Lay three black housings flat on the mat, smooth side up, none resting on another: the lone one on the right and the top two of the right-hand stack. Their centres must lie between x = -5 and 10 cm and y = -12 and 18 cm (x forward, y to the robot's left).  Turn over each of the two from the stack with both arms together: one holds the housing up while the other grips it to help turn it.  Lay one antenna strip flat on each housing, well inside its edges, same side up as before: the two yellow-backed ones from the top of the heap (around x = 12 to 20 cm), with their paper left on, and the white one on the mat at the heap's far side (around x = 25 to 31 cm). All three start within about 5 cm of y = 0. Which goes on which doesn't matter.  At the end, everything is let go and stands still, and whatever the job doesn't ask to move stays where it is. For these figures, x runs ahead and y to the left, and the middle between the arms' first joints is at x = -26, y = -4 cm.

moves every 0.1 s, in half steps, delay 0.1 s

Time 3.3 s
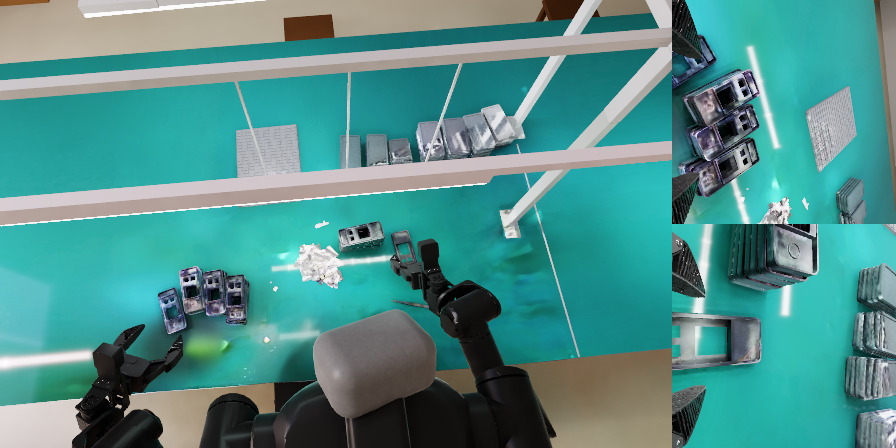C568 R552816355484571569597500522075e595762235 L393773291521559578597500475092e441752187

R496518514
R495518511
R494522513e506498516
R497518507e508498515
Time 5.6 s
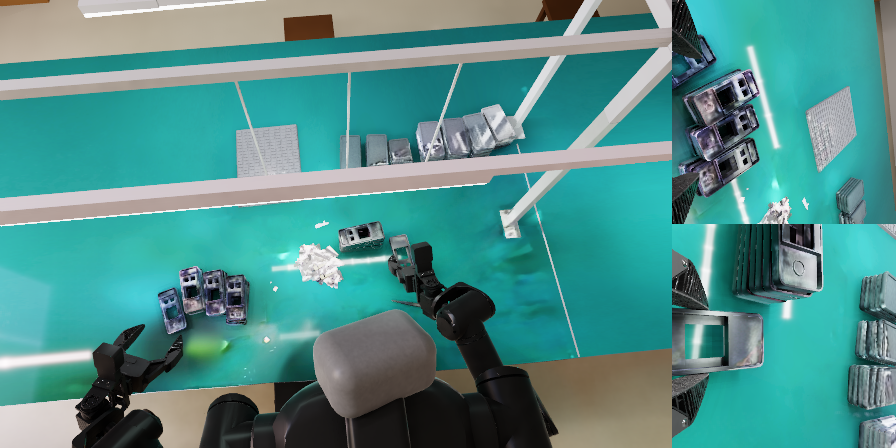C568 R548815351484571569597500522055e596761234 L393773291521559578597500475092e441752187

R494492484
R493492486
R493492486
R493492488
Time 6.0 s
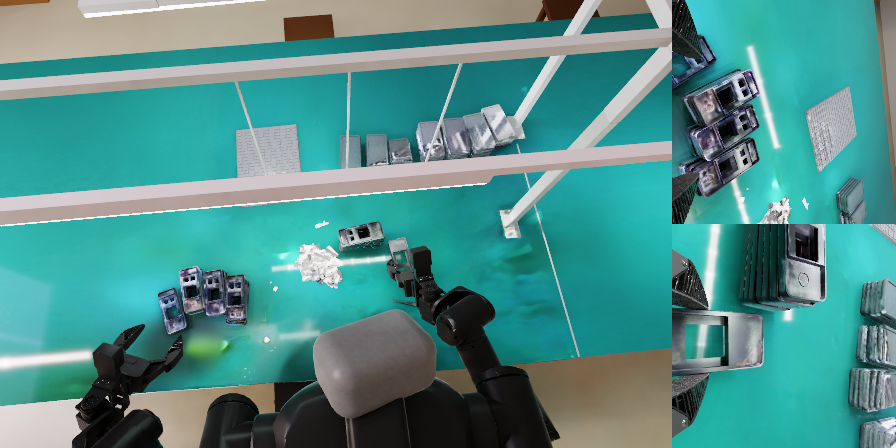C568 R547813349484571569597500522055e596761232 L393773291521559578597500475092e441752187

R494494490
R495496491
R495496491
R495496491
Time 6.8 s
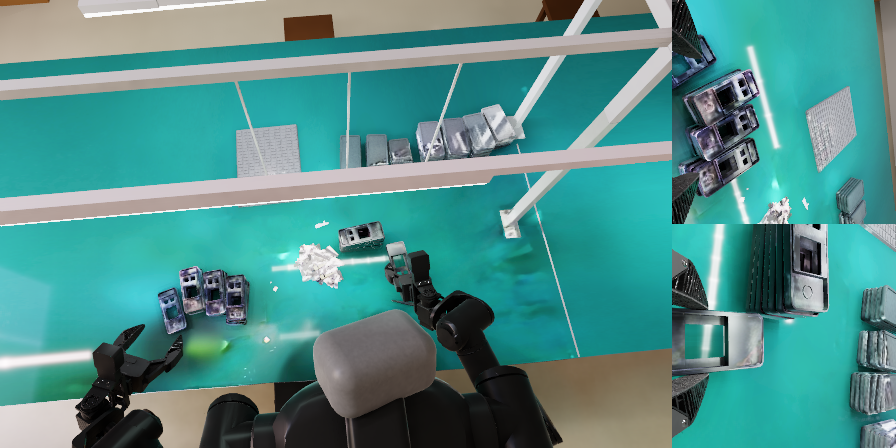C568 R545812345484571569597500522055e597760230 L393773291521559578597500475092e441752187

R499494493
R497496492
R499496493
R497496492
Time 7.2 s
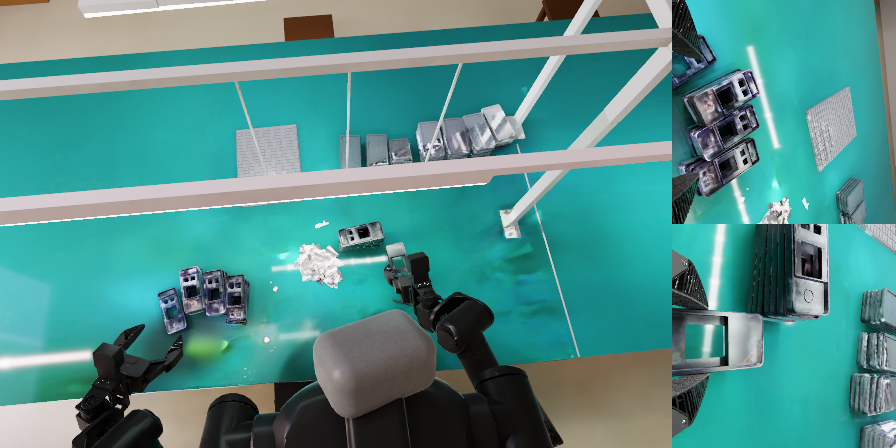C568 R545811344484571569597500522055e597760229 L393773291521559578597500475092e441752187

R497496492
R496496494
R497496496
hold
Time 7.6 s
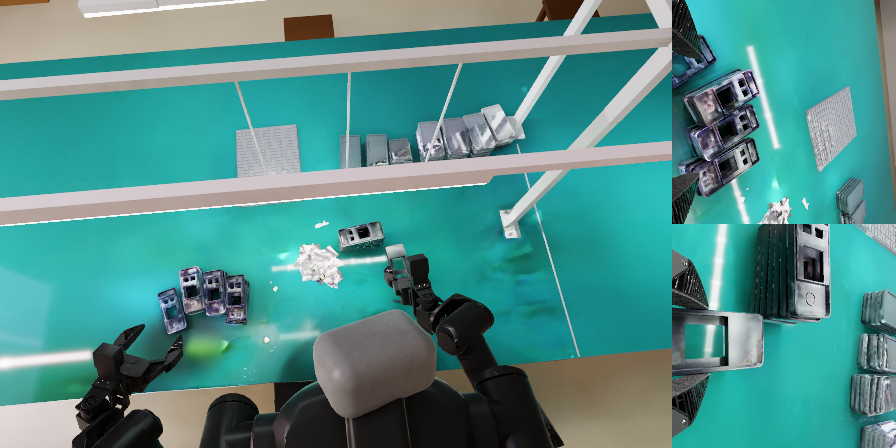C568 R545811343484571569597500522055e597760229 L393773291521559578597500475092e441752187

hold
hold
R469508481500490500490e502498496
R400528435501466498490e508494488
R348542386498446499490e512490479
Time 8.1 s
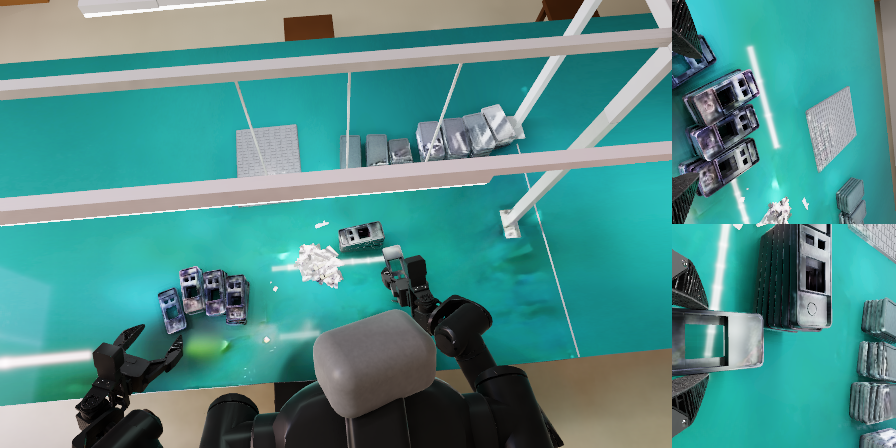C568 R537812339478570568595499532055e598760227 L393773291521559578597500475092e441752187

R365536383497452501490e511492481
R436516439499476502490e507494490
R487506485500494500490
R503500504
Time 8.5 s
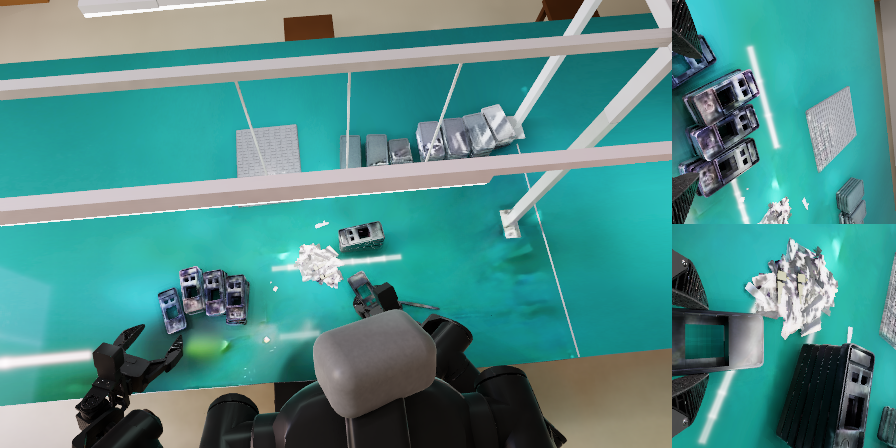C568 R519817324464571561586501551055e599759225 L393773291521559578597500475092e441752187

hold
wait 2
R502512501
R502524501
R502532496
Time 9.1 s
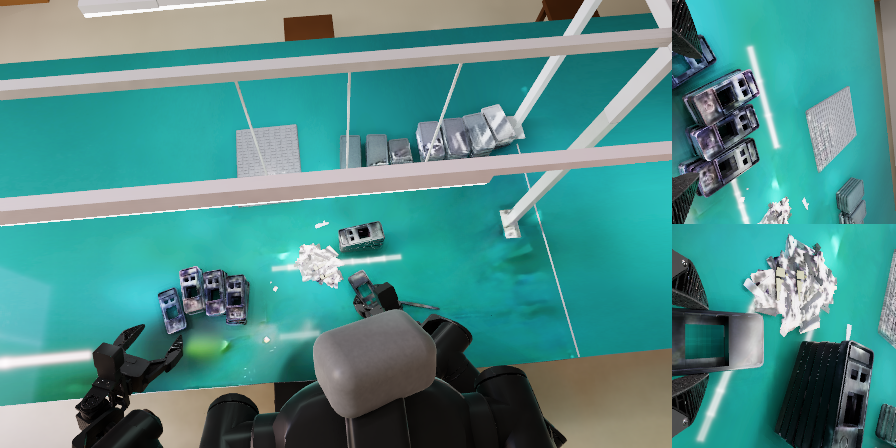C568 R519819325464570561586500550055e599759225 L393773291521559578597500475092e441752187

R502520496
R502514496
R500510500
R501510498498498499518
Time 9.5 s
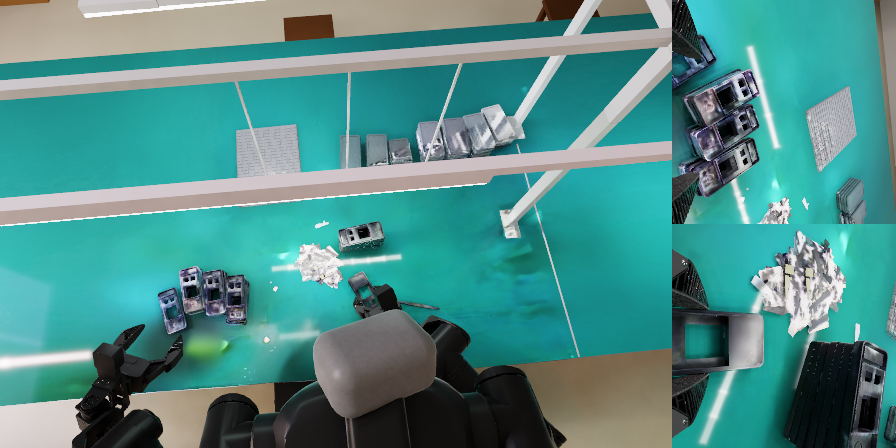C568 R520822324464571561586500551055e599759225 L393773291521559578597500475092e441752187

R500504500498500499518
R502500501500500500515
R500498500500500500507
hold
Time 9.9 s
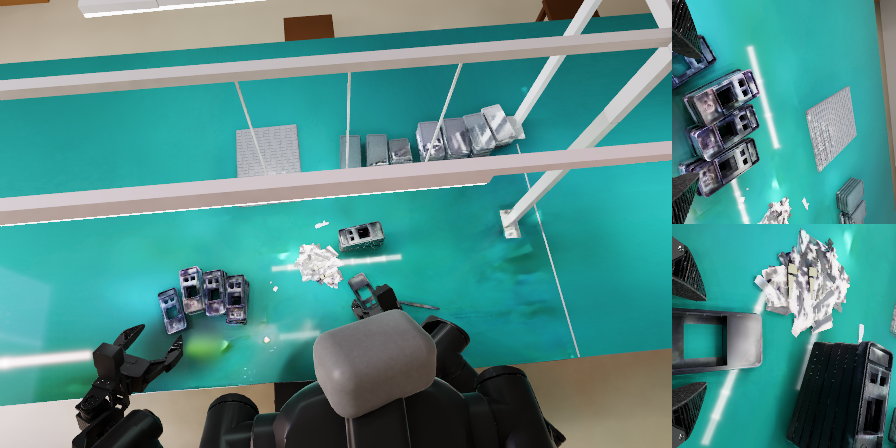C568 R520823324464571561586500551071e599759225 L393773291521559578597500475092e441752187

hold
hold
hold
R501488503
R501476503
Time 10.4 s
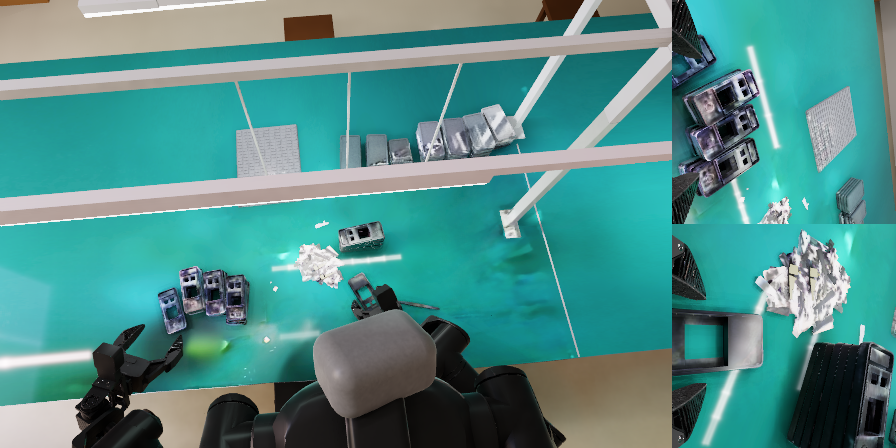C568 R520822324464571560586500551072e599759225 L393773291521559578597500475092e441752187

R498468504
R499478502
R498478504502496501507
R500476504500492500507
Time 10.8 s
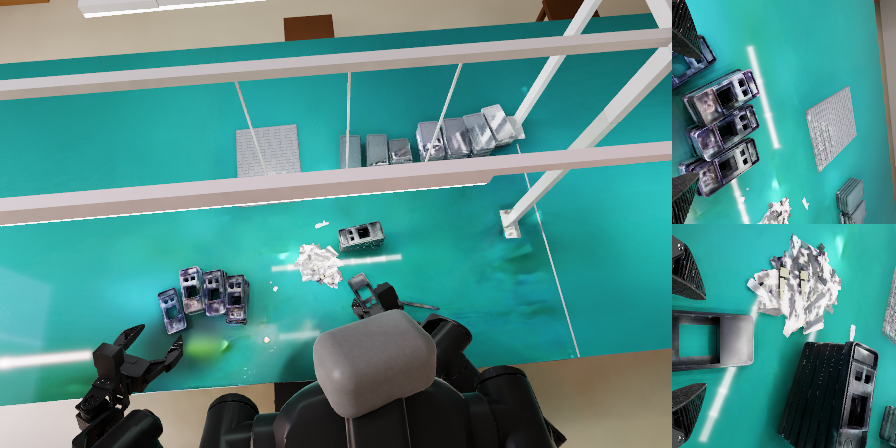C568 R520818324464571560586500552073e600759226 L393773291521559578597500475092e441752187

R500468509500490500506
R501466512502490501500
R500466509502490501500
R501470507500490500500
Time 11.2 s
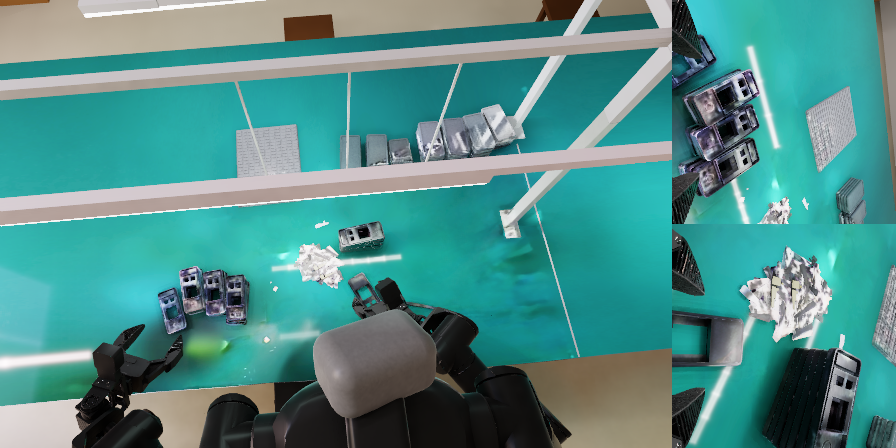C568 R520812325459571557582500558079e602758229 L393773291521559578597500475092e441752187

R500468509502490501500
R502468510502490501500
R501470507500490500500
R501468512503490499500
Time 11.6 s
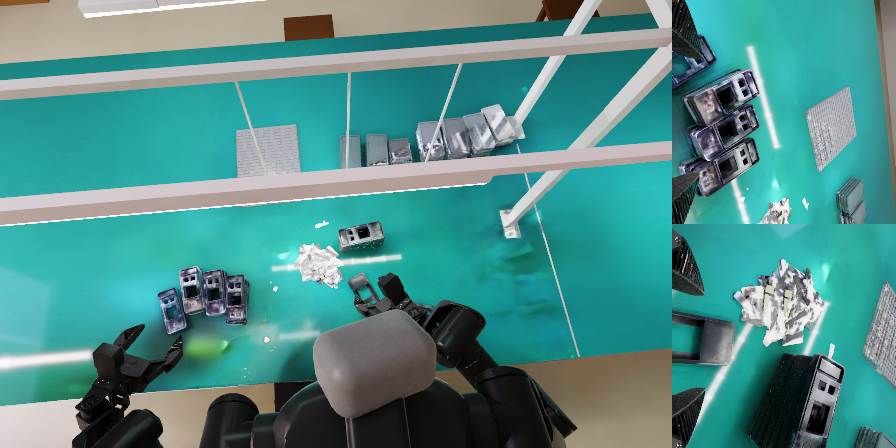C568 R520806326455571554577501564079e605757233 L393773291521559578597500475092e441752187

R501466512503490499500
R501468507500490500500
R500468509502490501500
R501468512502490501500
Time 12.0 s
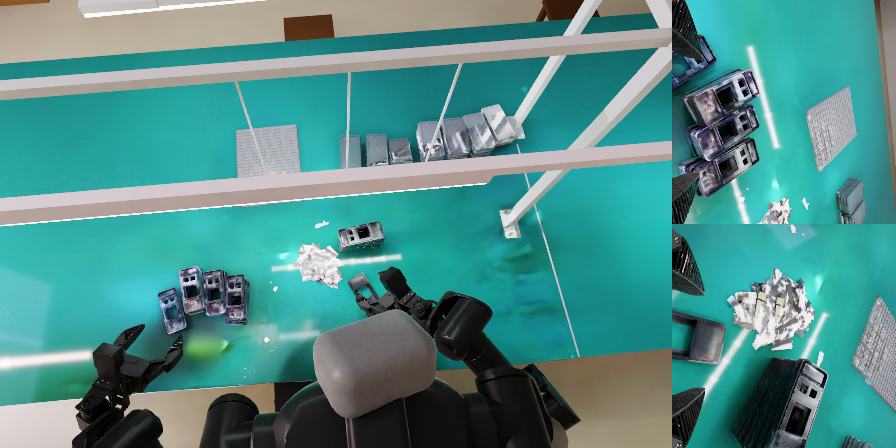C568 R519800327451571551572500569079e607756238 L393773291521559578597500475092e441752187

R501478507500492500500
R501488507
hold
hold
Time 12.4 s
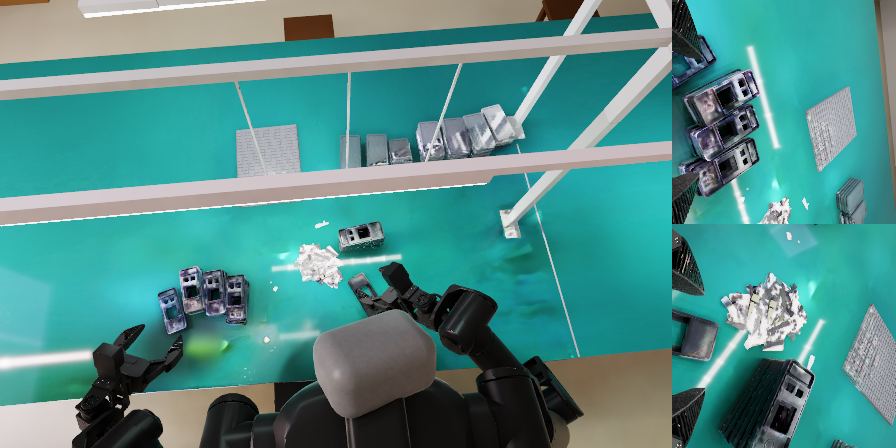C568 R520797328449571549570500571079e608756241 L393773291521559578597500475092e441752187

hold
L505500504501500498500e500500500
L516502517504504495500e500502504
L536506532510508489500e500506509
L554508550513510482500e502510514
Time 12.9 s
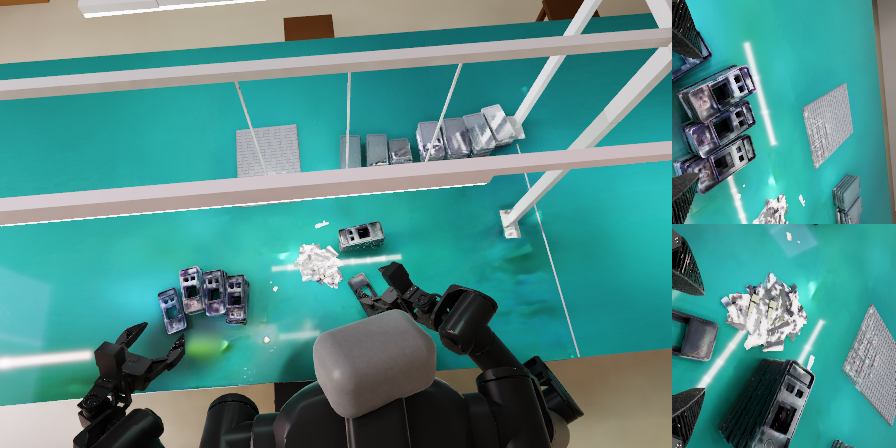C568 R519797328449571549570500572079e608756241 L397773294525556579596497472092e441752188

L572506563516510475500e503512517
L588500575521512470500e503514521
L599496580523514465500e504516524
L610490585526514459500e505516527
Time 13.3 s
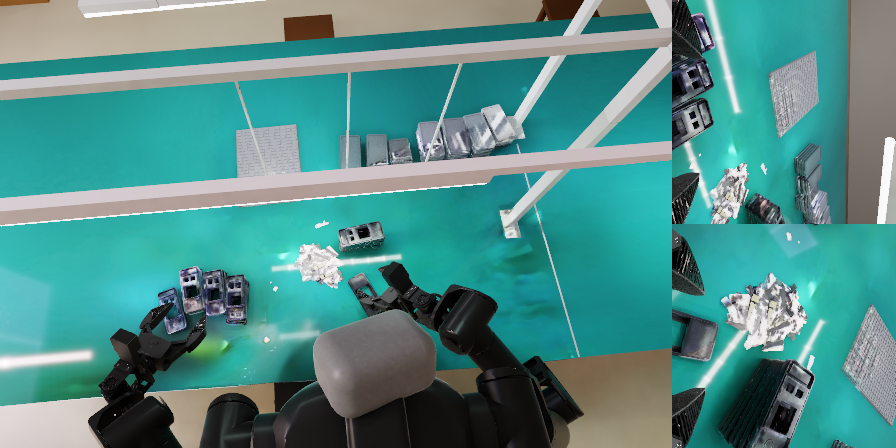C568 R519797328449571549570500572079e608756241 L414773309541537584591482463092e442755191

L614482585524512454500e504518529
L619474581522510449500e506518529
L618466578521508446500e508518530
L615466575517506442500e509518533
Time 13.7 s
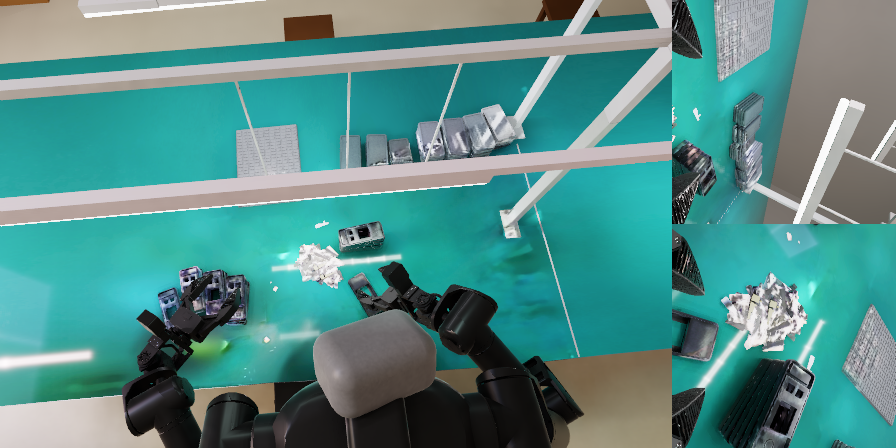C568 R519797328449571549570500572079e608756241 L436767325553504584578459453092e443758197

L609468569511504439500e510518536
L602474566505504438500e510516536
L595482561499504437500e510516536
L591494556492502437500e511514534
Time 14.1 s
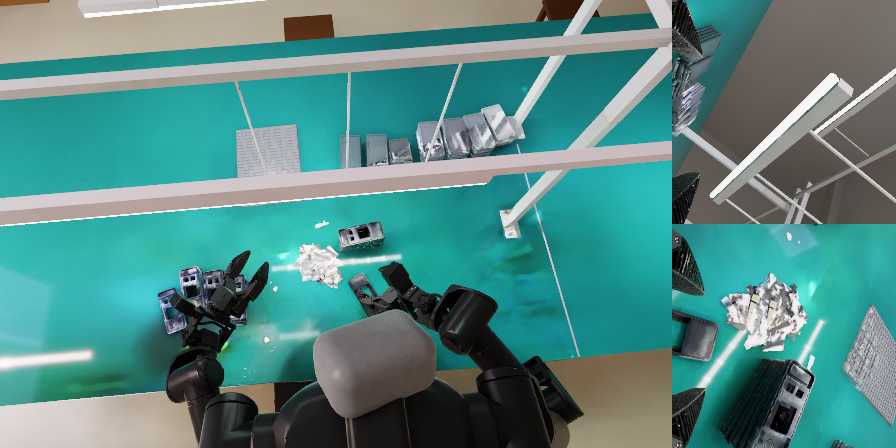C568 R520797328449571549570500572079e608756241 L456760339550476583552432449092e445761203

L586508552486502440500e511512532
L586524547480504444500e510512531
L584534542474506448500e510510529
L586546534471508453500e509508527
